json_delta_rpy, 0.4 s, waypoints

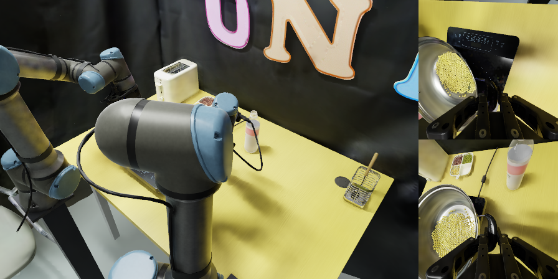R 529 -103 139, 26 33 -91, 26 -93 -26, 23. L 441 221 142, 8 -25 -97, -25 93 -26, 23. Camera -120 -666 912, 56 52 -65, 67 -75 -2

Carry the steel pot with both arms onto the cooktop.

{"right": {"position": {"x": -11.0, "y": 13.7, "z": -0.9}, "rotation": {"roll": 0.3, "pitch": 0.2, "yaw": -5.3}, "grip": 0.00}, "left": {"position": {"x": 18.1, "y": 20.4, "z": -1.5}, "rotation": {"roll": -0.5, "pitch": 0.5, "yaw": -4.9}, "grip": 0.00}}
